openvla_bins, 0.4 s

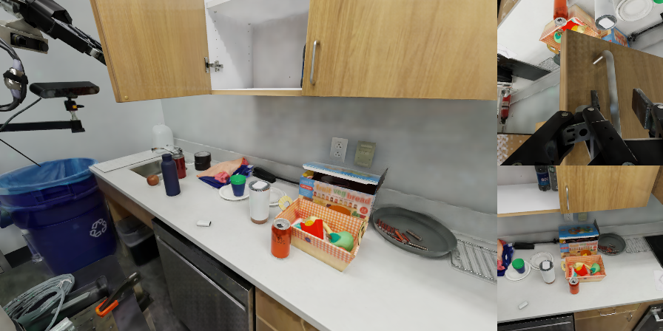R -347 -261 496, 76 54 36, -16 -37 91, 37. Camera 531, -2 -93 -38

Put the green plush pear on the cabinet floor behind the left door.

123 128 128 128 128 128 109
